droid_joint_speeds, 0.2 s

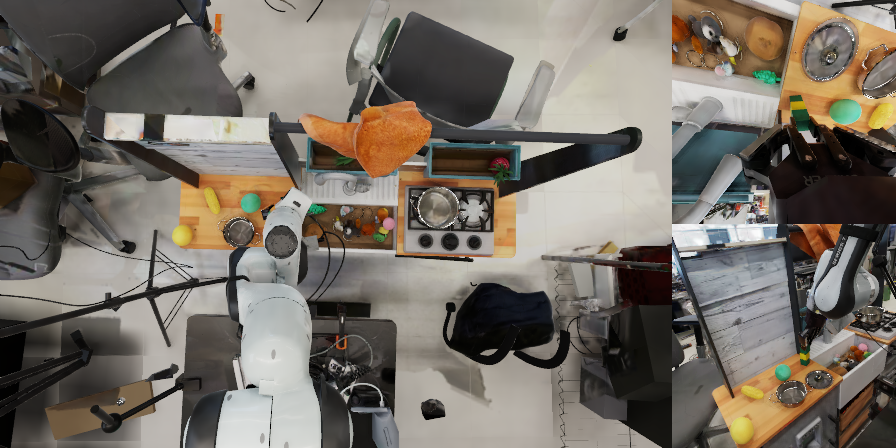R joints -2 53 8 -109 -3 182 -11, 671 93 92, 34 13 -93, -29 96 3, 29. Camera 567 -58 1123, 5 -1 -100, 9 -100 1

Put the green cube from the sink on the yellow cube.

[0.00, 0.00, 0.00, -0.01, -0.01, 0.01, 0.02, 1.00]
